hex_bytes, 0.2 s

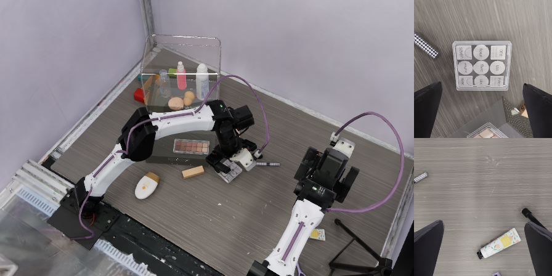R 329 990 505, 40 64 65, 86 0 -52, 88. L 74 1158 651, 27 91 -30, -73 -1 -68, 88. Camera 1215, 0 84 54, 100 0 0

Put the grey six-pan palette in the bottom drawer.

8008008008008008000047DA80086E7F87FD7FD000
